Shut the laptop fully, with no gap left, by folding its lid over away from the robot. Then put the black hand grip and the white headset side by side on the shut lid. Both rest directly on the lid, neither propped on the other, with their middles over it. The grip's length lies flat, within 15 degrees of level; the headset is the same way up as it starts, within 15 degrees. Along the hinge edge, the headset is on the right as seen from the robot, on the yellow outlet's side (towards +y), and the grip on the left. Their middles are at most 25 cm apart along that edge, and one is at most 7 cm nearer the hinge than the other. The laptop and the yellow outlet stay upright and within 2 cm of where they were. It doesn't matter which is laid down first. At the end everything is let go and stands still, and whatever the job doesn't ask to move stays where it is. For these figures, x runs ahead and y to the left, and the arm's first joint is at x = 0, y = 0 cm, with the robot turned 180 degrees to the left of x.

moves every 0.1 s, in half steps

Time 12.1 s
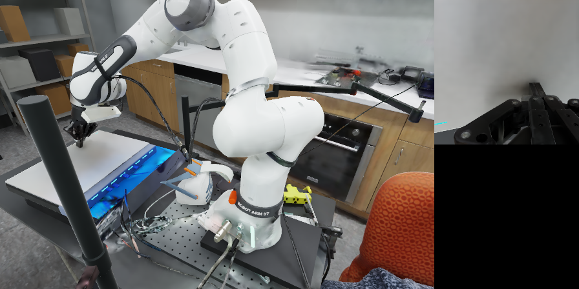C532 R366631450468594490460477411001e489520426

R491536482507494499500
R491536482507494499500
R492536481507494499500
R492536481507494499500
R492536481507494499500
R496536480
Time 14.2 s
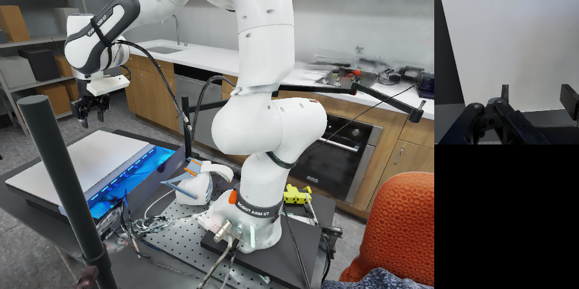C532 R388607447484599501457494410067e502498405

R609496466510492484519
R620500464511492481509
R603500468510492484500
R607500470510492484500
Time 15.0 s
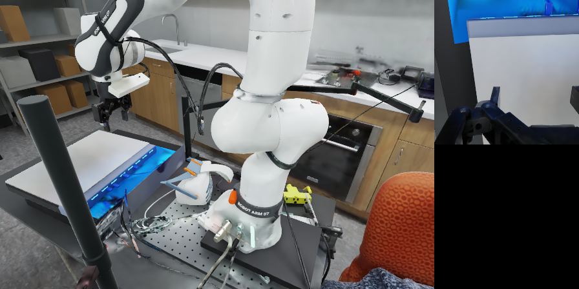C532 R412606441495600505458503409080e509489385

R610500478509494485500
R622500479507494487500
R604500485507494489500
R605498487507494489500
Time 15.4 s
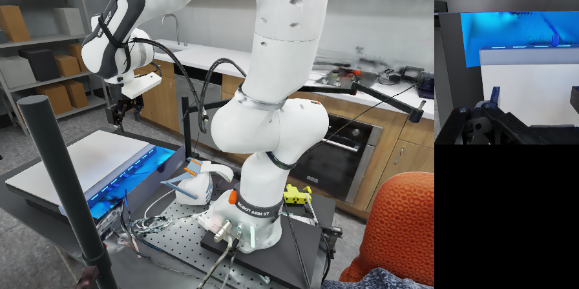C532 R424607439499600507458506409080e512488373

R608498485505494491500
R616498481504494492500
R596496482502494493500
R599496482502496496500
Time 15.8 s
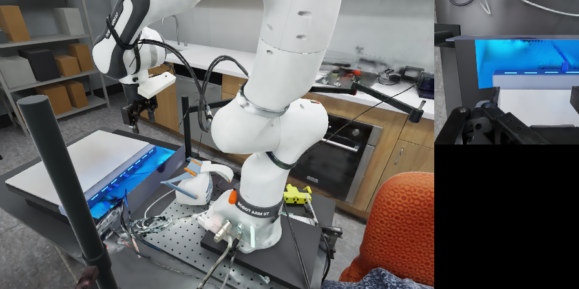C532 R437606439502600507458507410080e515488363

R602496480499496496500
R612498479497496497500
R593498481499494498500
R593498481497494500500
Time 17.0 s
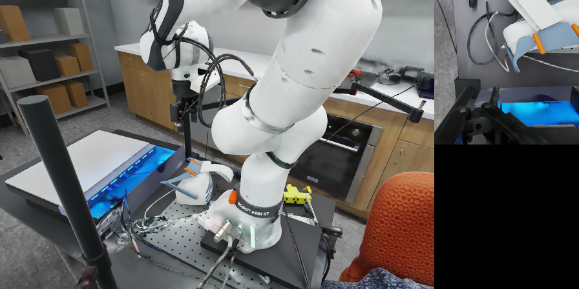C532 R474606438502600498456499410080e526491344

R587502481493496503500
R600502481491496505500
R583502485494496502500
R588502485494496502500
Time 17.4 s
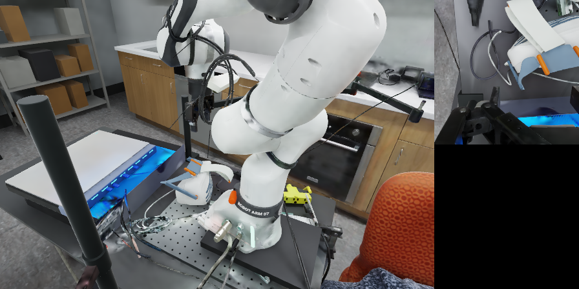C532 R485606438499600493454494411080e528493340

R594502486493494501500
R607504486493494501500
R587504486496494501500
R587506486494494502500
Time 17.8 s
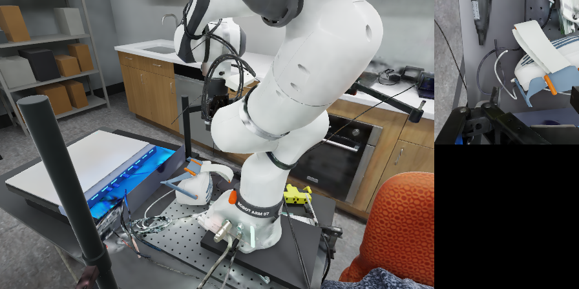C532 R497606438498599490453490412080e528494338

R590508484493494501500
R601510482491494502500
R583510485493494501500
R581520483494494502500
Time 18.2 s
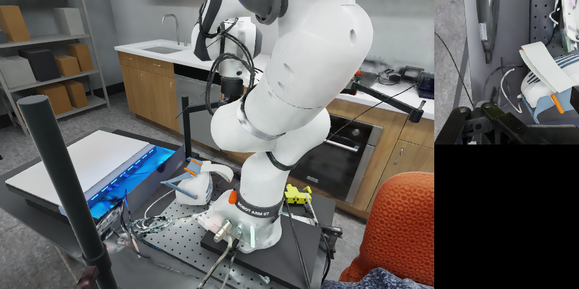C532 R510606438497599486453486413080e527494337

R583528485493494501500
R591536483491494502500
R573532485491494502500
R568544489490494503500
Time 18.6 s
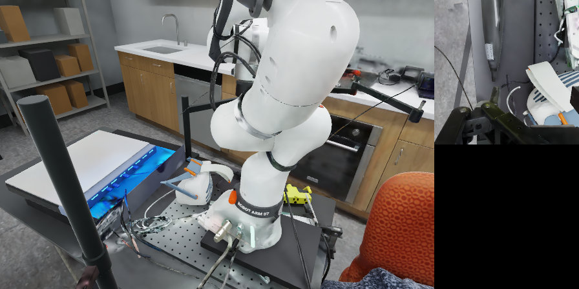C532 R521609437496598483452483414080e526493340

R566556493491494502500
R574568497491494502500
R559560496494494502500
R552570497493494503500
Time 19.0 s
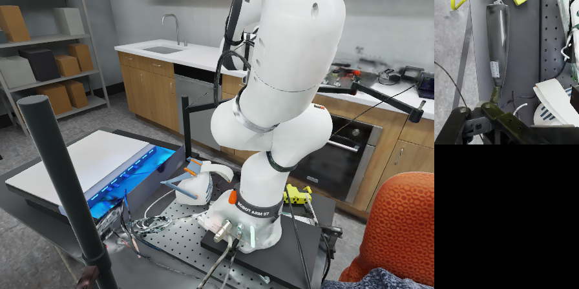C532 R530616436495598478451479415080e526490348

R547580498494494502500
R548588499494494502500
R540576496494492502500
R535572495494492502500
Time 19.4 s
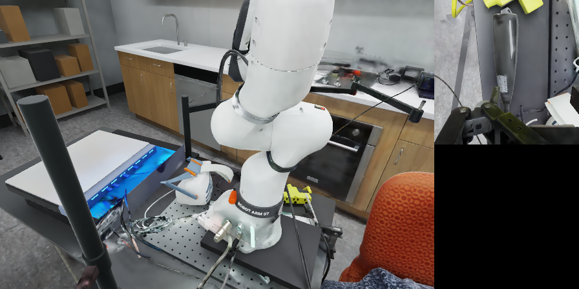C532 R536626437494597476451476416080e527487360

R530562496496492501500
R527556499497492503500
R524548501498492501500
R522540502498492501500
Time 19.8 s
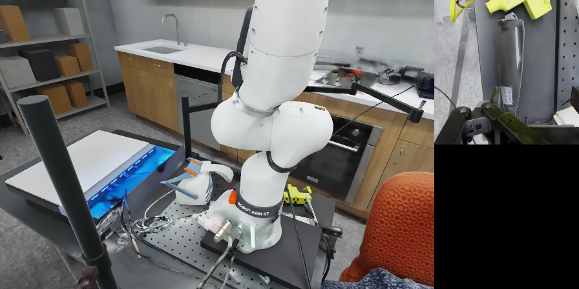C532 R539633436493596474451474417080e529486370

R520532502498492501500
R518528503498492501500
R517526502500492500500
R517526502500492500500
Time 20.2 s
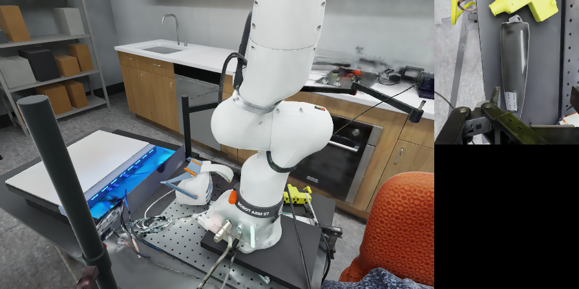C532 R541636436493596473451473417080e529486375

R517526499501492502500
R516520500501492502500
R513516500501492502500
R510510500501492502500
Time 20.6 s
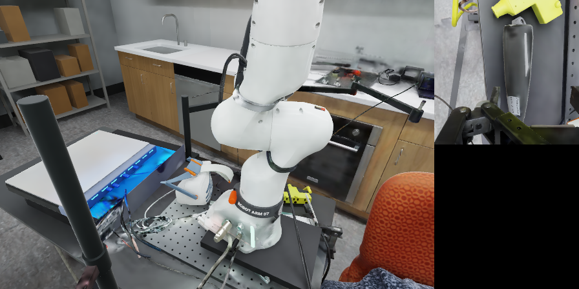C532 R542639437493596472451472418080e530486378

R507508499501492502500
R507506499503492500500
R507506499503492500500
R506506498
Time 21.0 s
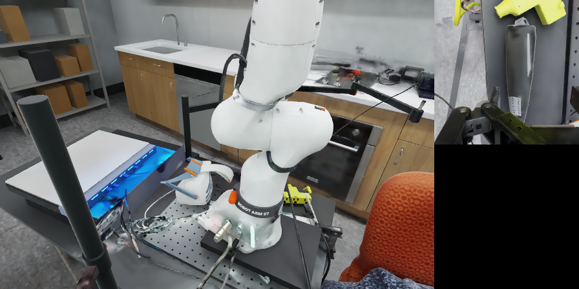C532 R542639437493596472452472417080e530486379

R505504496
R502504496
R499502496
R499500496
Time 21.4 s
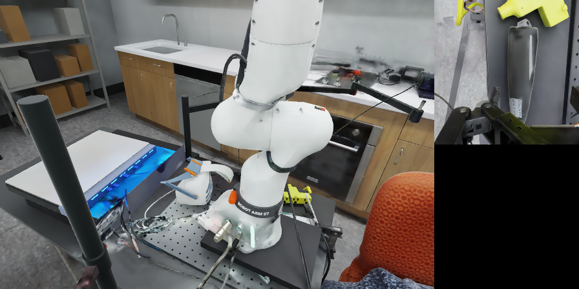C532 R543639437493596473454473416080e530487379

R499500496
R497500497
hold
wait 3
R498522501
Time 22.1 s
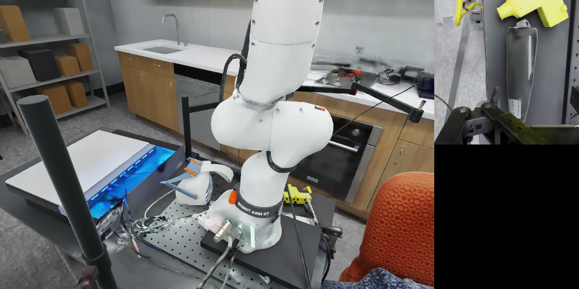C532 R543640437493596473454473415080e531487380

R498548504500502500500
R497574497
R494592489
R491600482
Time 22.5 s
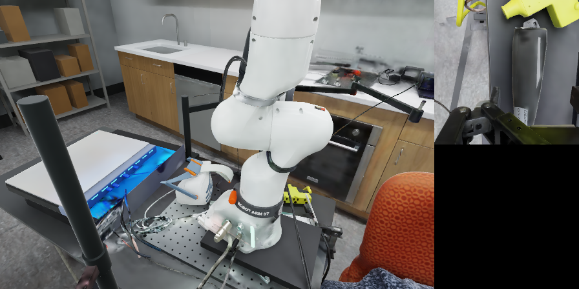C532 R543648436494597475454475415080e532488388

R488602479494502502500
R489586483
R488568489
R487546497
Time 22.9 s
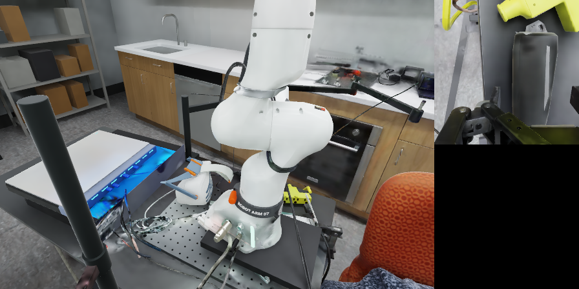C532 R543659432494596473453473416080e534492402

R488528504
R490516510498502501460
R492508512498502501460
R493506513498502501460
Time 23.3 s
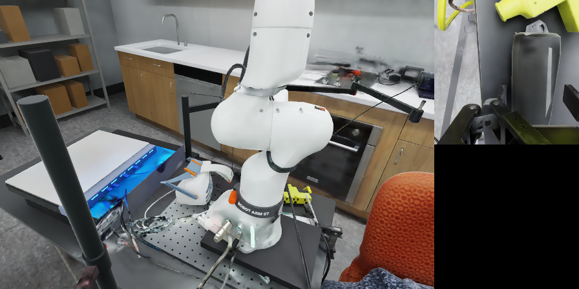C532 R543661431494596473453473416067e534493404

R492506512498502501460
R492506512498502501460
R492506509498500501460
R492506506498500501460
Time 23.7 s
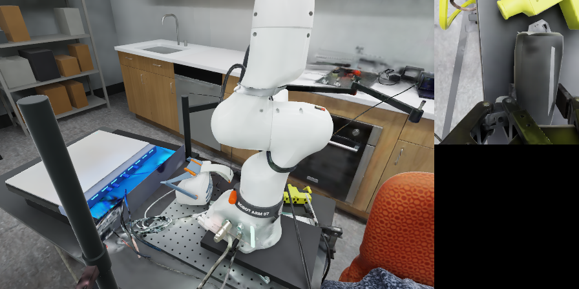C532 R542661432494596473452474416047e534493405

R494506505498500501460
R494506505
R494506505
R495506504
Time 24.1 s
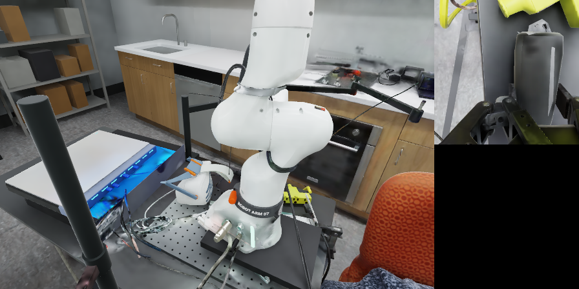C532 R542661433493596473452473416047e534493404

R496506501
R497476505
R498444507
R499398511
R503358513
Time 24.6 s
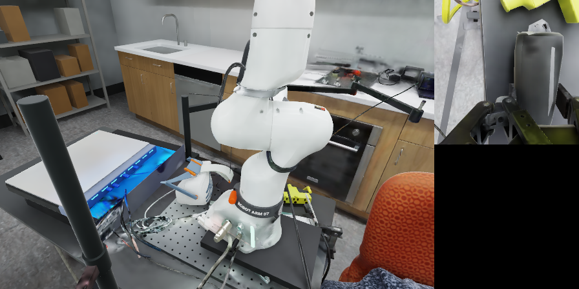C532 R541656435492596471454471416047e533491399

R509330511
R509318505
R511362494503504495490
R511412486503504495490
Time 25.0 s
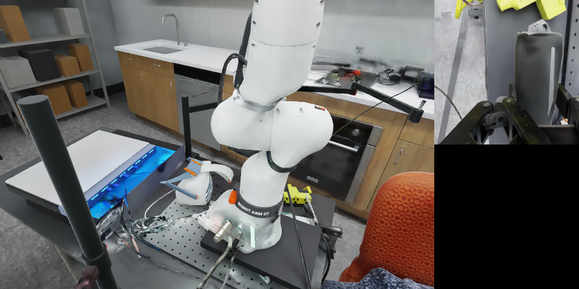C532 R541635439492596473455472415047e530486377

R514456479501504494490
R513482474498504494490
R514492473496504495490
R514492476496506495490
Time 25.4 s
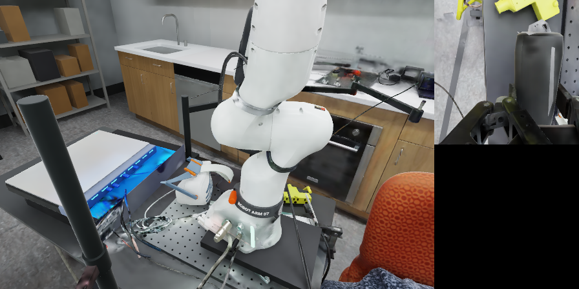C532 R541633438492596473455472415047e529486372

R512490483499504496490
R507490489
R503492495
R500494497
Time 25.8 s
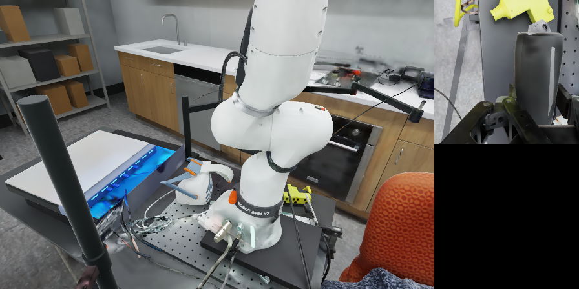C532 R542632436493596473453473416047e529486369

hold
hold
hold
hold
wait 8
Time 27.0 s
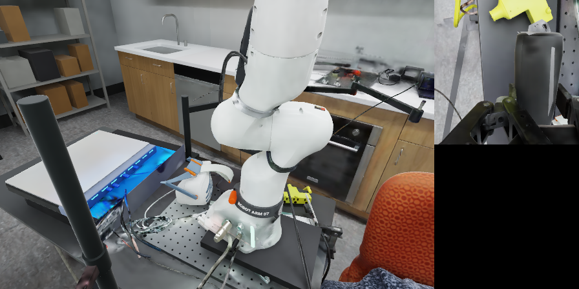C532 R542631436493596473453473416047e529486368

hold
R501500504
R501500504
R502500506
R494470515
R487440526
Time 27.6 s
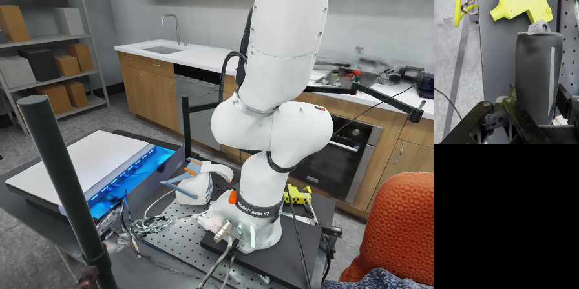C532 R542631436493596473453473416047e529486368

R465404530
R444376535
R418388523
R401412508503500503490
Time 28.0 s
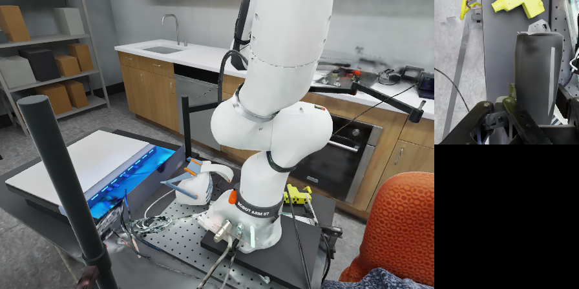C532 R537616442495596472454473415047e527487361

R393436491
R419462486
R418478481
R413486478
